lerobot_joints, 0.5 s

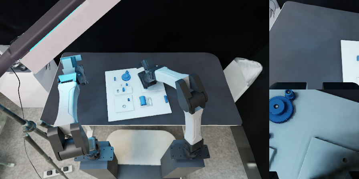R joints 27 115 81 -27 0 0, 401 -47 42, 44 22 -87, 44 -90 0, 34. L joints 12 73 65 -36 0 0, 329 317 197, 70 15 -70, 21 -98 0, 0. Camera -194 41 917, 55 -1 -84, -2 -100 0
{"right_j1.pos": 26.6, "right_j2.pos": 115.0, "right_j3.pos": 81.1, "right_j4.pos": -26.9, "right_j5.pos": 0.1, "right_j6.pos": 0.5, "right_grip.pos": 45, "left_j1.pos": 11.9, "left_j2.pos": 73.0, "left_j3.pos": 64.6, "left_j4.pos": -36.3, "left_j5.pos": 0.1, "left_j6.pos": -0.4, "left_grip.pos": 0}

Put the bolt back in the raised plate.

{"right_j1.pos": 26.6, "right_j2.pos": 110.6, "right_j3.pos": 88.8, "right_j4.pos": -35.7, "right_j5.pos": 0.0, "right_j6.pos": 0.5, "right_grip.pos": 45, "left_j1.pos": 11.9, "left_j2.pos": 73.0, "left_j3.pos": 64.6, "left_j4.pos": -36.3, "left_j5.pos": 0.1, "left_j6.pos": -0.4, "left_grip.pos": 0}
